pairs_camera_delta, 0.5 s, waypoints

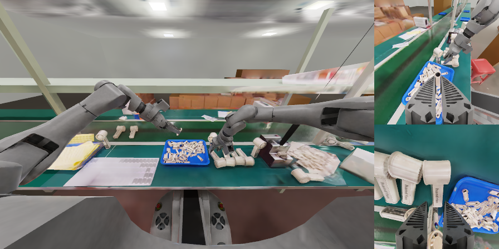R 198 193 770, -10 61 79, -97 13 -22, 52. L -58 40 643, 65 48 59, 38 46 -80, 15. Base. Camera 601, 0 -87 -50

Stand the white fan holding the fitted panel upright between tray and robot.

R: position x=-4 y=+19 z=+23 rotation rx=-0.4 ry=-0.3 rz=-0.3 grip=+2 | L: grip=-15 | base forward=+0 left=+0 turn_left=+0.0
